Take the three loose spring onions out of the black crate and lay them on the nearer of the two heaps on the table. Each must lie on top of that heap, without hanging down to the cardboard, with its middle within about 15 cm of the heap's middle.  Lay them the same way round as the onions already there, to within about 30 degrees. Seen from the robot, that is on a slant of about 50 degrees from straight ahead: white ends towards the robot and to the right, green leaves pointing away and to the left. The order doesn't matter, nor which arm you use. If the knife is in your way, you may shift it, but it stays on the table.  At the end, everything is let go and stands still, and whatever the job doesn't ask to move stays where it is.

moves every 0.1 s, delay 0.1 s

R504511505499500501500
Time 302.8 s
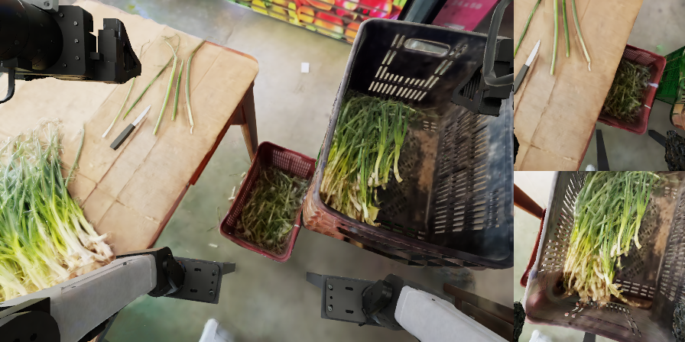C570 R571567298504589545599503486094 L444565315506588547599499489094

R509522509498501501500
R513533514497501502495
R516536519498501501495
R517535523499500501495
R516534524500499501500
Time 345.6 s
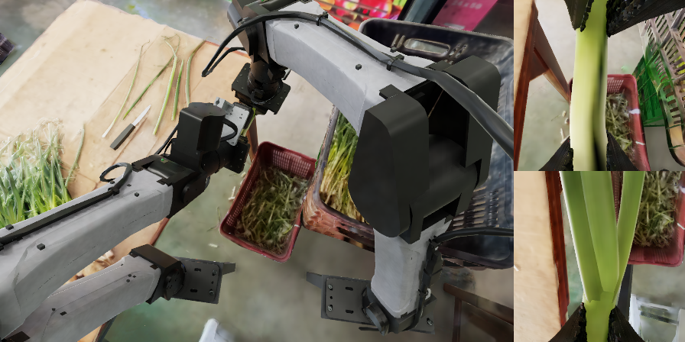C570 R492619332481597513586523454015 L485626318533570563588500453015

L499499501500500500488
L499499501500500499488
L499499501500500500488
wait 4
R500500501500500500540
R500500501500500500540
R500500501500500500540
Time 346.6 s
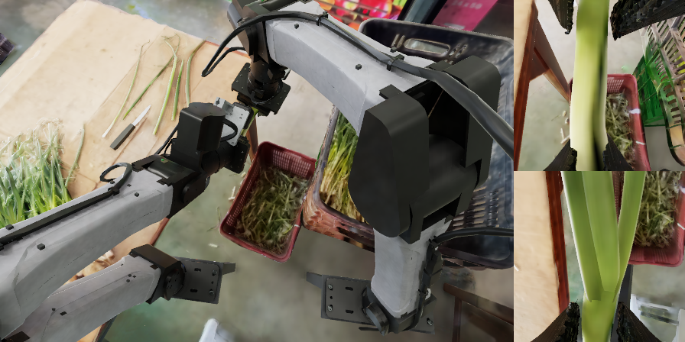C570 R492619332481597514586523454040 L485626318533570563588500453014

R501501500500500500517
R501501500500500500510
hold
hold
hold
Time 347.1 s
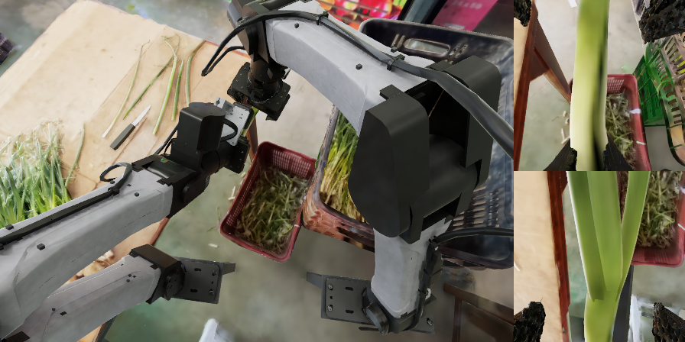C570 R492619332481597514586523454070 L485626318533570563588500453014

hold
R503491498
R505480496
R510467495
R513456493
R512464492
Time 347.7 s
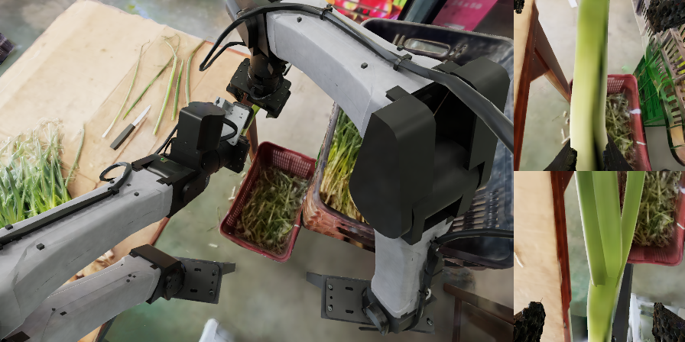C570 R492614332481597514586523455070 L485626318533570563588500453014

R521476491498498499500 L487500501500497499490
R530489489497498499500 L474500503500494499490
R536499490497497499500 L462500503499493499490
R539504489497496500500 L461501500499494499490
R537507489497495500500 L462503496499496499490
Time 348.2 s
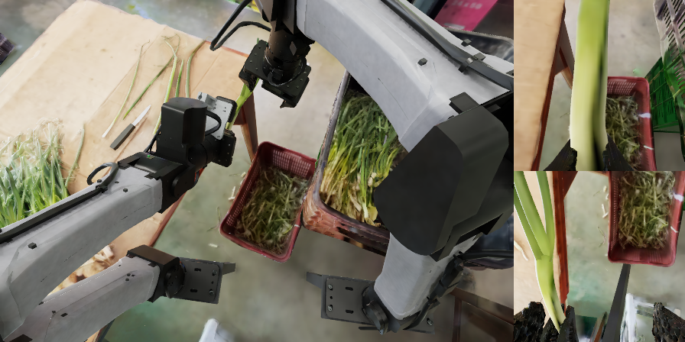C570 R501605330481597516587524456070 L474625322526570567593501463014

R534509490498494501500 L464506494498497499490
R532510491499493501500 L464508491497498499490
R531509493500493502500 L465510490497498499490
R530507496501493502500 L466509489497498499490
R530507497501494502500 L468508489498498498490
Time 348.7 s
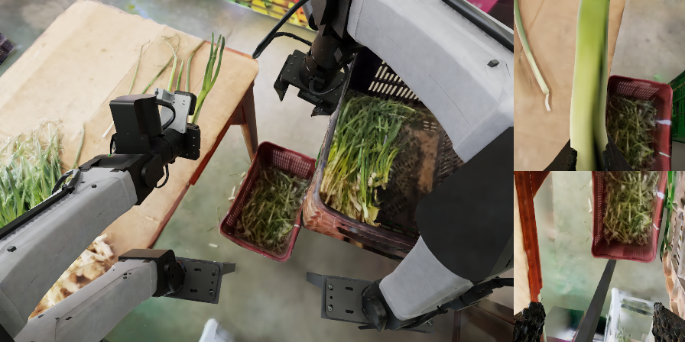C570 R516607325481597511589522459070 L455624325516570570597501476014

R531508496501494502496 L468507488498498498490
R531508495501493502496 L469506489498498498490
R531508495501493503500 L470506488498498498490
R530508495501493503500 L470505489499498497490
R530510494501493503500 L470504489499498497490
